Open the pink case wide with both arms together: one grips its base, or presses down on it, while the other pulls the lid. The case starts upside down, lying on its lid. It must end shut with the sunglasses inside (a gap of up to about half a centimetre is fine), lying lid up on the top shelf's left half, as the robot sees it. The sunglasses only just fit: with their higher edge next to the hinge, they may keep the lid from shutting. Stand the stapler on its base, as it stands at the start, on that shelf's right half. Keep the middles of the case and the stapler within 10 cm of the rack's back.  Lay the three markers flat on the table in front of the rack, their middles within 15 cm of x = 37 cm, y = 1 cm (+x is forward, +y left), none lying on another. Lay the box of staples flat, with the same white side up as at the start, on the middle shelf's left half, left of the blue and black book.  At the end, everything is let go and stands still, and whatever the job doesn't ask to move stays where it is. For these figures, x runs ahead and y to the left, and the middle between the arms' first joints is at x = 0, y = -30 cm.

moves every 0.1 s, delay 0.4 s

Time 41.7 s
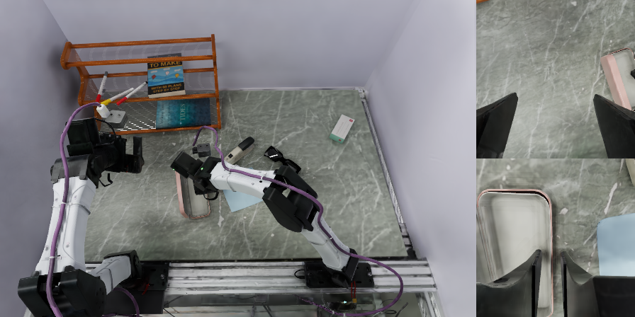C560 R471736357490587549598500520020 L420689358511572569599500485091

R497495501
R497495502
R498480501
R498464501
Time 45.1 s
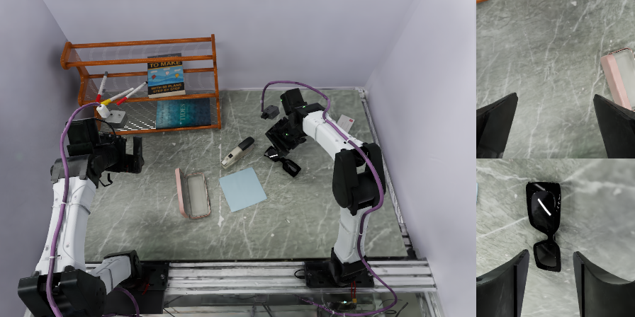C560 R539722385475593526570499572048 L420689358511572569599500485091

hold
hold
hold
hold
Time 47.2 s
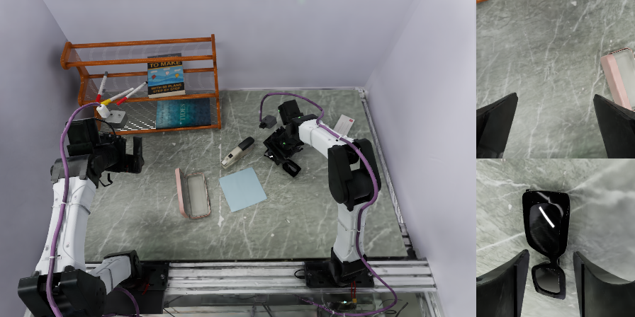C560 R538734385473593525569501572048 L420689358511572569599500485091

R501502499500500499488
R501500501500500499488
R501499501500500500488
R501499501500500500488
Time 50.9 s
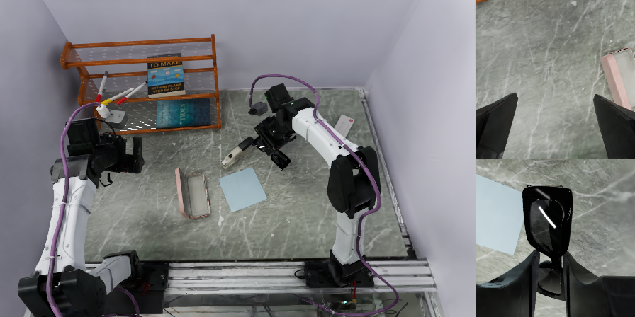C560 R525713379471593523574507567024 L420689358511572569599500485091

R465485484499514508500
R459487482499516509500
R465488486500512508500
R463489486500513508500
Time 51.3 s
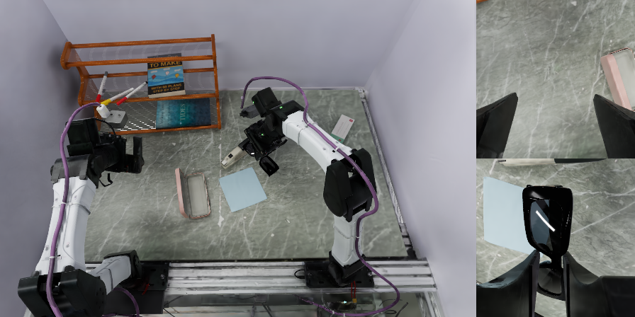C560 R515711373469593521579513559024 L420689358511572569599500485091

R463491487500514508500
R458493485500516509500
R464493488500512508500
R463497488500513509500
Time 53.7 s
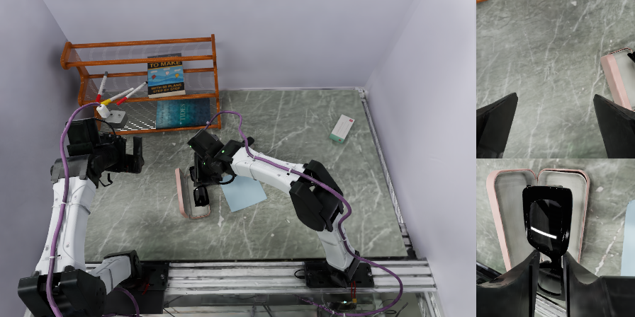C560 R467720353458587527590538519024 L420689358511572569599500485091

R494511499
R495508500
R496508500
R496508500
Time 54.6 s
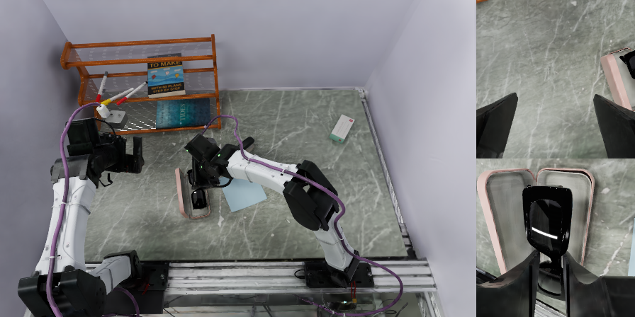C560 R465723352458586527590538519024 L420689358511572569599500485091

R502502500
hold
hold
hold
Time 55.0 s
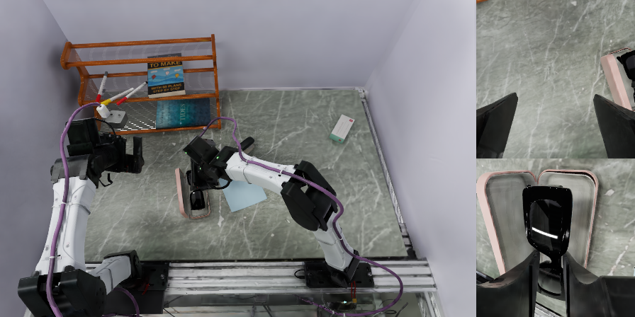C560 R464725352458586528591538518024 L420689358511572569599500485091

R500505500
R499511500
R499511500
R499513500
R498511501
R496509501
R496506501
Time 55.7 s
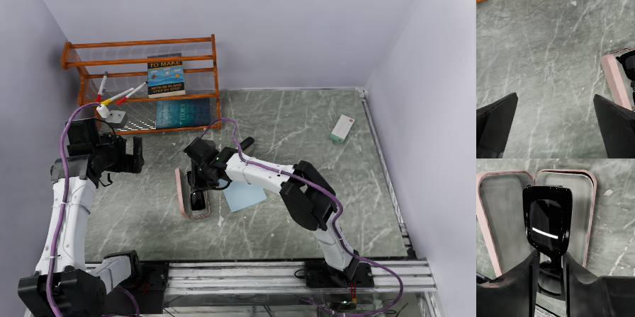C560 R465726352458587528591538518024 L420689358511572569599500485091

R497506501
R497507500
R497508501
R497509500
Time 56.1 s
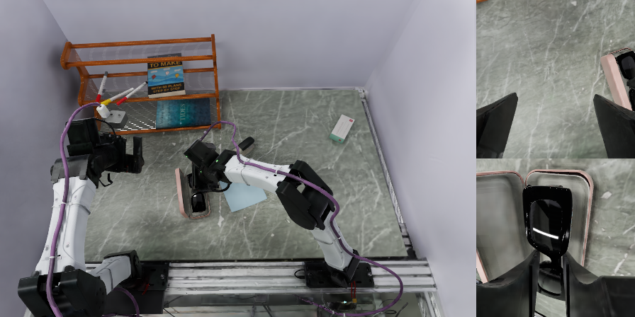C560 R464731352459587527591537518024 L420689358511572569599500485091

R497507500
R498503500
R498500500
R498499499
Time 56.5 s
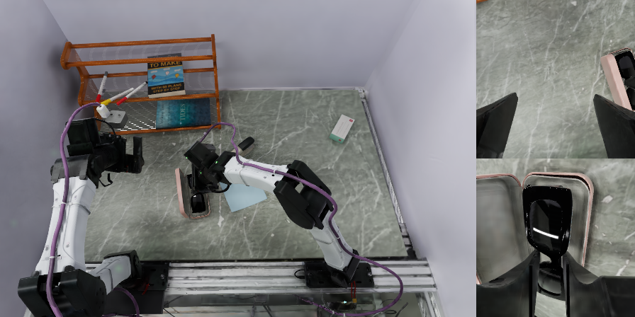C560 R464732352459587528591538518024 L420689358511572569599500485091

hold
hold
R499499499500499500514
R499499499500500500511
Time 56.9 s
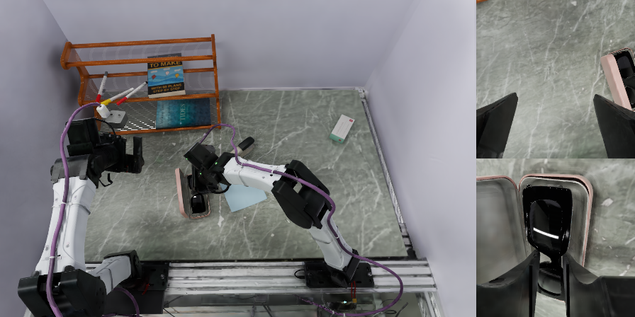C560 R464734352459587528591538518024 L420689358511572569599500485091

R499499500500500500509
hold
hold
hold
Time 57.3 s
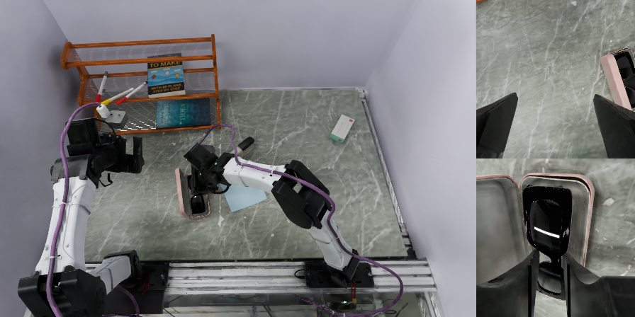C560 R464734352459587528591538518030 L420689358511572569599500485091

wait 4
R504489501 L513508495504496498493
R508478502 L525516490507492496493
R510467502 L540526484512486494483
R511454503 L549524485518481493488
R510433504 L549522489522475491480
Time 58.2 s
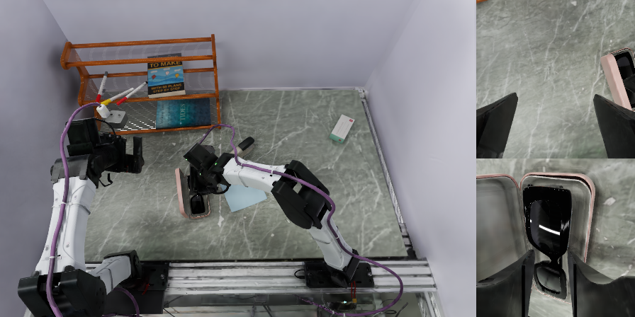C560 R464734352459587528591538518035 L420690358511572569599499485090

R510417505502499503500 L546521493524470489487
R530422507505499502504 L538517497524468488482
R553437505507499499500 L531513500524466487490
R575458502507499495509 L519505504522468488489
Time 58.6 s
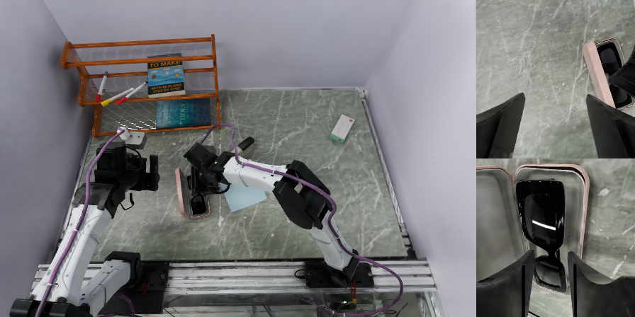C560 R466730351461589526592535517035 L438703347511567574599497488071

R583474502508499492506 L512500506520470489495
R583482504509498492509 L501493508517476490500
R580485505509497492505 L496489508513482492500
R579483505510497492509 L492487507511487494500
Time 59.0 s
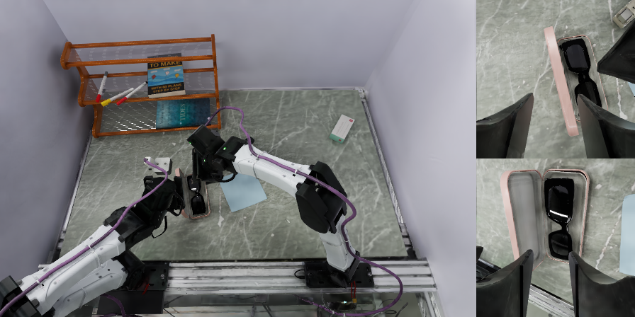C560 R474710353459586531591537518040 L454713342503555584600492502052

R577481506511496493506 L493489506508491496500
R578482503511496492509 L494492504506494498500
R578483502510496492505 L494494503505495499500
R578485501510496491508 L495495501503496500500
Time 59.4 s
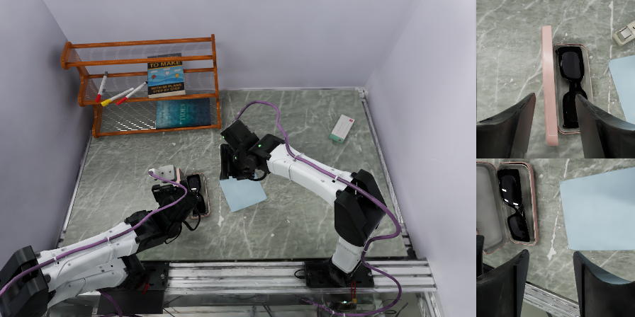C560 R495706354465586536593530519049 L456715343493548587598487515049

R578487501509496491505 L497497501502497501500
R577488499508495491509 L498499500
R576489498508494491506
R573489496507493492509
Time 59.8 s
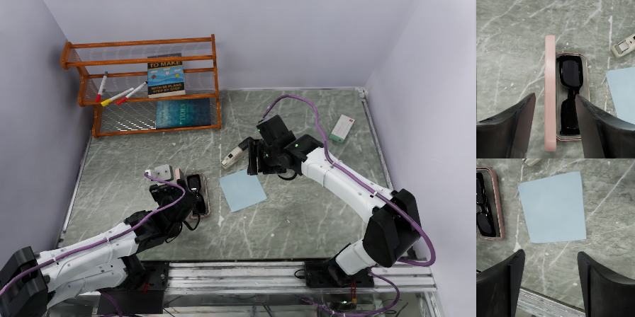C560 R518700357469583546595524521058 L455713345490544589597483519049

R571490494507492492505
R567490494506491493508
R563491494506490493505
R551494494505490494507
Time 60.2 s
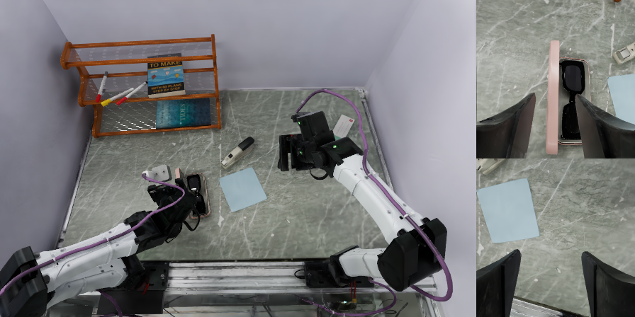C560 R542695360477580555597514519068 L454712345487542590596482522049

R540495494504489496500
R527496494504489497500
R519495495503490498500
R509495495503492499500
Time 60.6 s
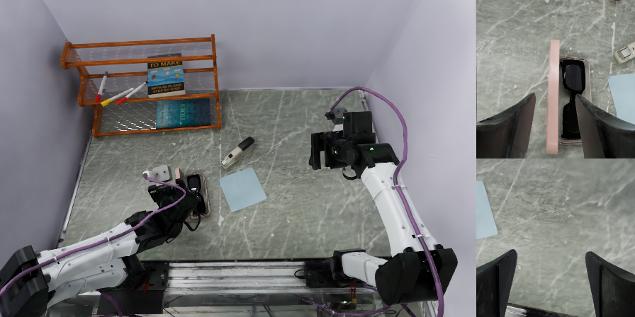C560 R568691361485577562598504518077 L454712345487542590596483522049

R501495496503493500500
R497495497502494501500 L501498501
R496495497502495502500 L502498501
R496495497502496502500 L502498501
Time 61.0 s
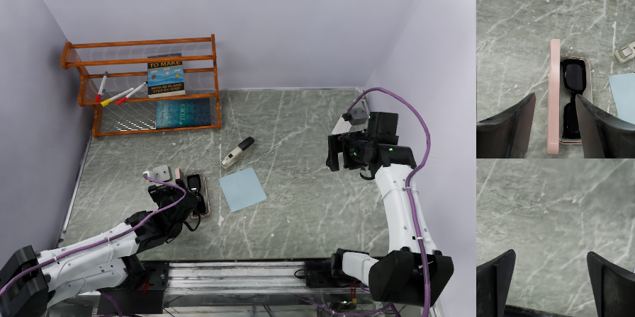C560 R577691360486577562598500522079 L454712345487543589596484522049

R496495497502496502500 L502498501
R497495497502497502500
R499496498
R499498499
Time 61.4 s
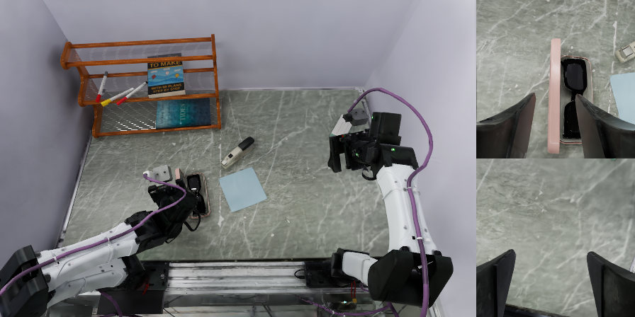C560 R577691360484577562597500525079 L454712345487543589596484522049

hold
hold
hold
hold
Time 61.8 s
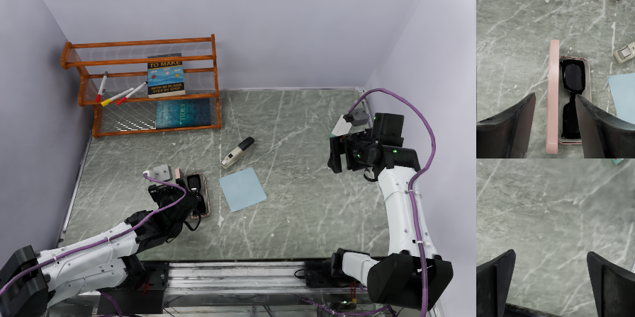C560 R577690359481575563596501527079 L454712345487543589596484522049

L500507500
L500514500500501501500
L501521501
L500526500500501502500
L500529500
L500526500500501502500
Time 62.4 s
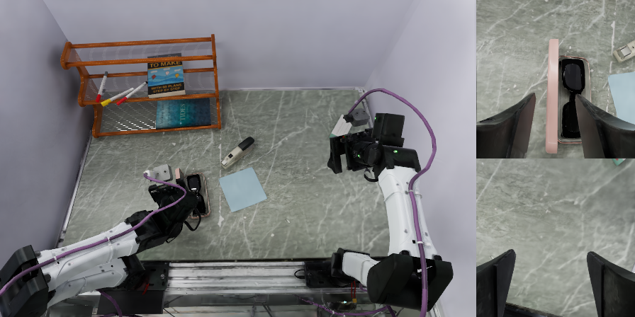C560 R576690359481575563596501528079 L455712345487543589596484521049

L500517500
L499509500
L499504500502501500460
L498505499501501500460
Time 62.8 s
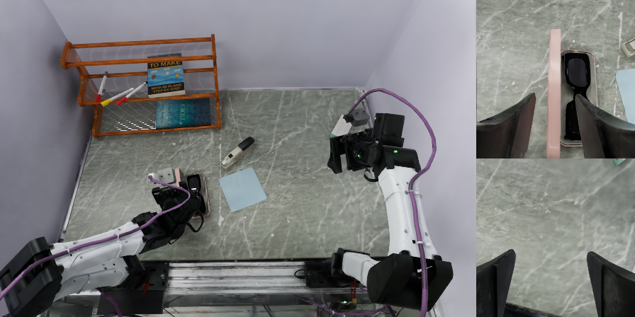C560 R576690359481575563596501528079 L455719345487544589597486521049

L496506498501501501470
L496506498501500501493
L497506497500500501493
L497506498500500501493
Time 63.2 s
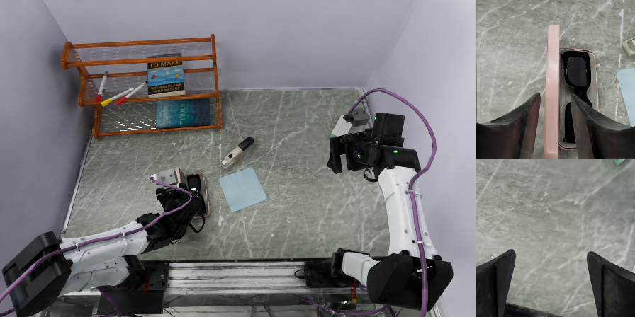C560 R576690359481575563596501528079 L456721346487544589597486521027

L501505498497500509490
L505504499495500517490
L509503500494499525490
L512501501492499529490
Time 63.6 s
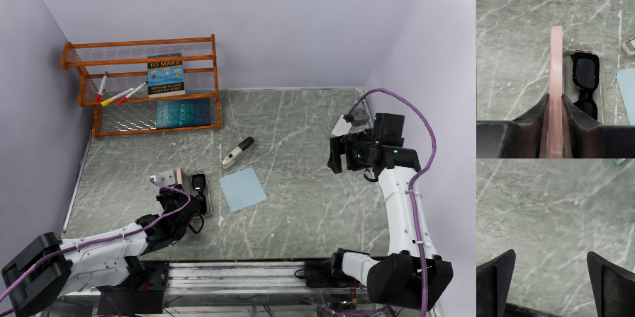C560 R576690359481575563596501528079 L456721346488542590597485520016

L509502500492499529490
L507505499491499528490
L507508497490499527490
L507508497490499528490
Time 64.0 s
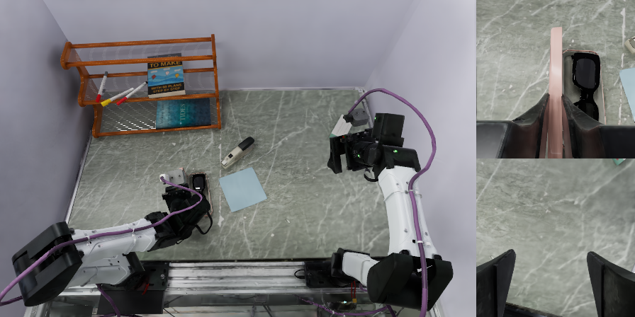C560 R576690359481575563596501528079 L459720347480540589598503521016

L506510497490499528490
L505510497490498528490
L503511496490498526490
L501510496491498523490
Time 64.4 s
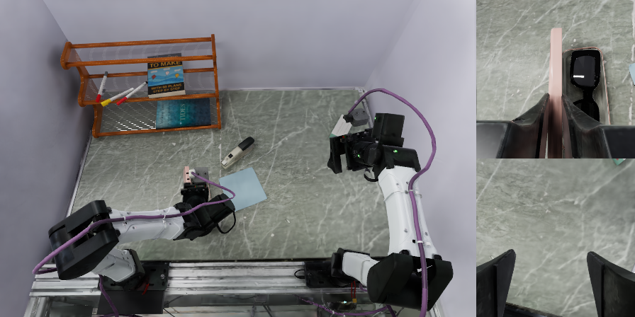C560 R576690359481575563596501528079 L463721348470538587594528520016

L498509495492498519490
L497510495492497518490
L498511495492497518490
L498511495492497519490
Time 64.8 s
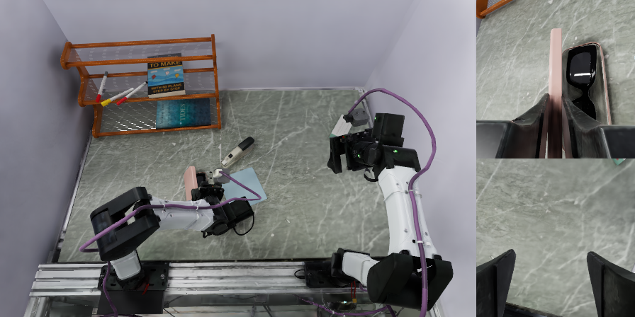C560 R576690359481575563596501528079 L467722349460533586582554517016

L495509494493497513490
L492507494494497507490
L490505493495496503490
L490505493495496502490
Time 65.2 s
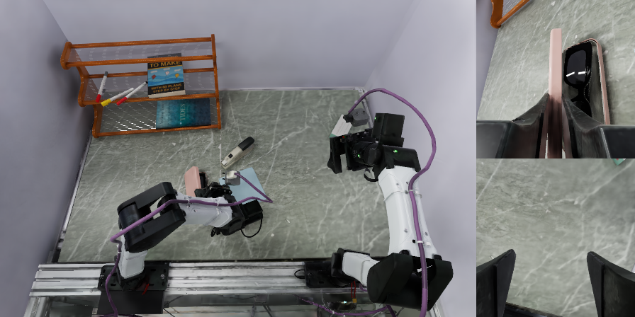C560 R576690359481575563596501528079 L469724349454527585569571515016

L491506493495496502490
L491506494494497503516
L492505494494497503516
L492504495495498503514
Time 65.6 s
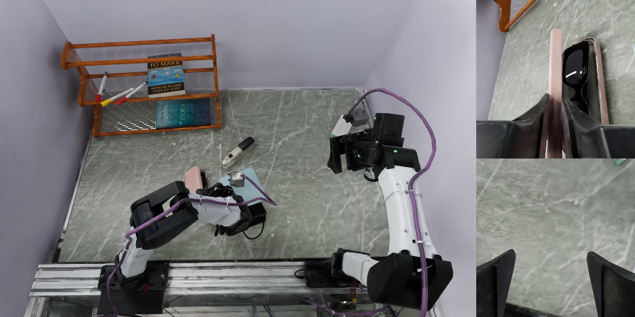C560 R576690359481575563596501528079 L470724349453525585566574515016

L495497499499499503500
L498491503502501502500
L500491504503502501500
L502492505504502501500
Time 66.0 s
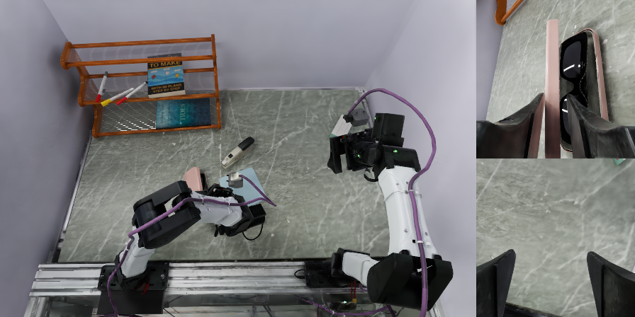C560 R576690359481575563596501528079 L468727347450530581566574513030

L503492505504502500500
L503492505504502500500
L503493504504502500500
L503494503503501499500
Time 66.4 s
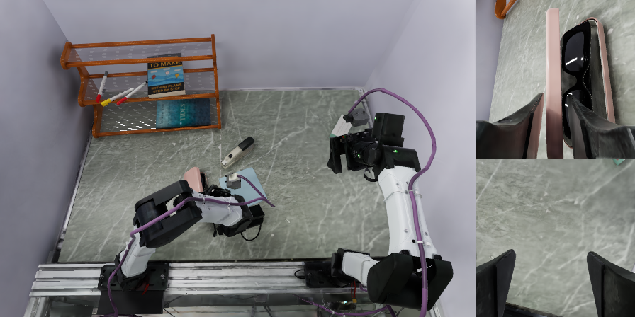C560 R576690359481575563596501528079 L467728346449531580564576511030

L502496502
L501498501
hold
hold
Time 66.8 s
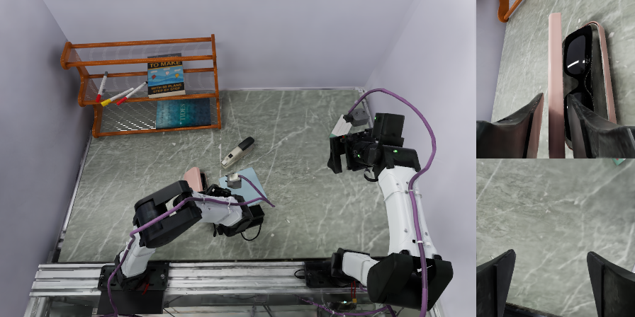C560 R576690359481575563596501528079 L467726347449529581563576512030

hold
hold
hold
L503500503501498493500
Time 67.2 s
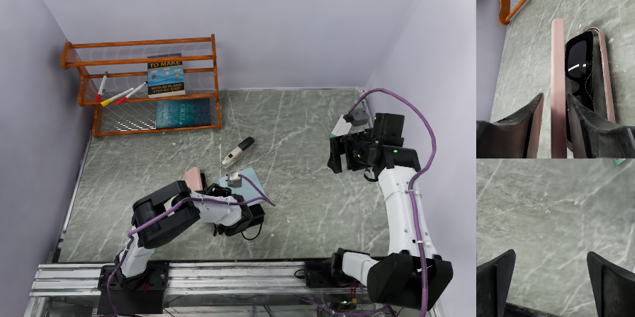C560 R576690359481575563596501528079 L468726347450528582565575513030

L506498506503496485500
L508497506504497478506
L510497504505498473506
L512501501504499471511
L516505502504500470507
L516509502503500470505
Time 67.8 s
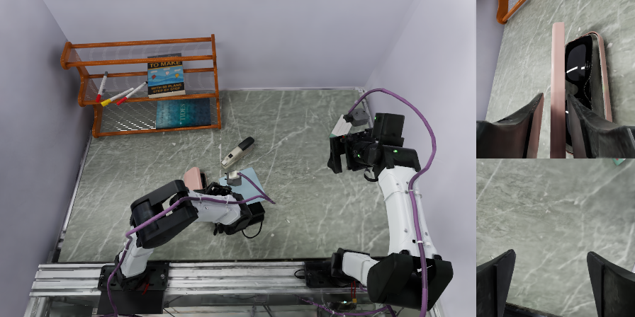C560 R576690359481575563596501528079 L468725349451529582569571516031

L516510502503501470500
L517510503503501470500
L519509503504502469500
L520511504504502472500
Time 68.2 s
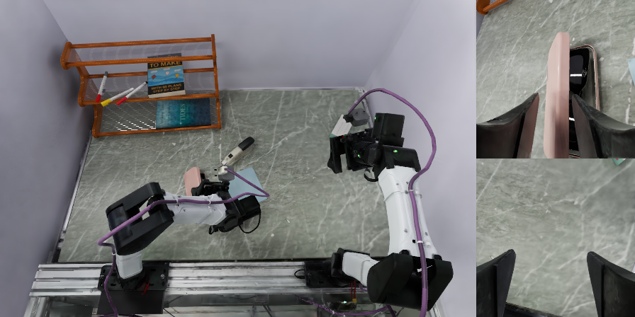C560 R576690359481575563596501528079 L469722349457534584584550522042

L520512504503502474500
L522513505502502480500
L521514504500502485500
L521517503499502488500
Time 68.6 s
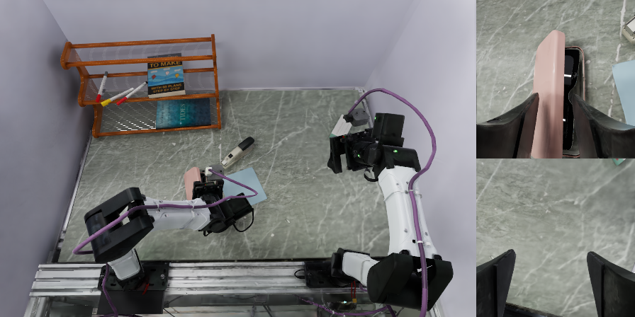C560 R576690359481575563596501528079 L470723350468540586594524525042

L520520502498502491500
L517524501497502493500
L515527500497502494500
L513527499496503495500
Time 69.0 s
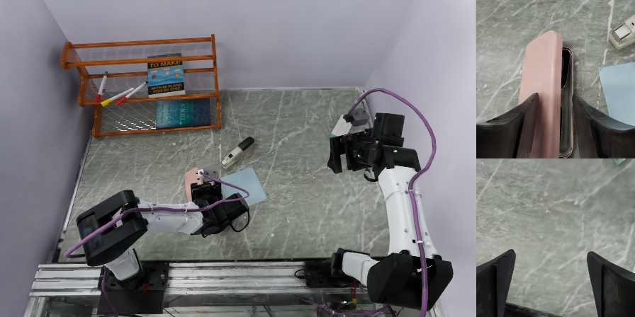C560 R576690359481575563596501528079 L473724351472540587596512525042

L511527498496503495500
L509523497496503496500
L508519497496502497500
L507516497495502498500
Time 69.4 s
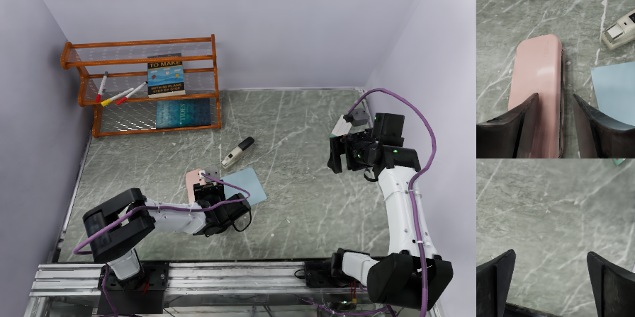C560 R576690359481575563596501528079 L475728352473539588596508525042

L507515497495502499500
L507514496495502499500
L507514496495502499500
L506504497496502498500
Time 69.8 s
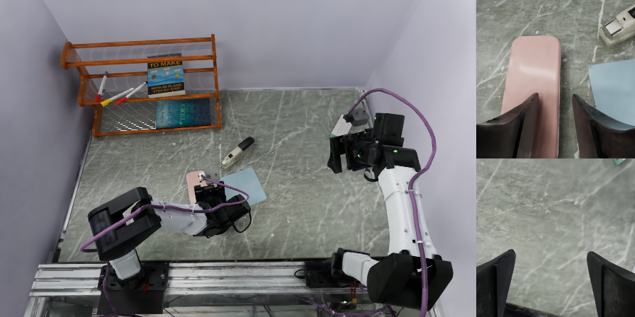C560 R576690359481575563596501528079 L476730352474540588597506525042

L506494497496502498500
L506484497496502498500
L506475497495502498500
L501472495501502497515
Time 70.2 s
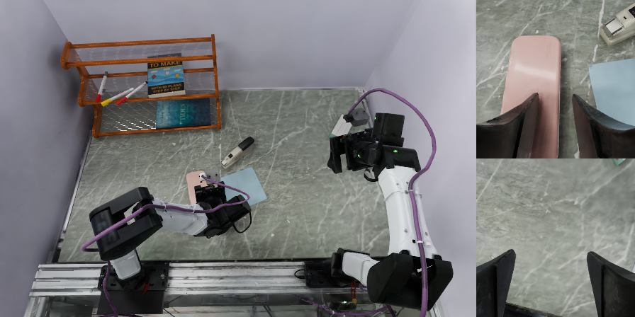C560 R576690359481575563596501528079 L476730352474539588597507525042

L496473493506501497515
L490485490509501498533
L485495489510500501524
L488498491511500500517
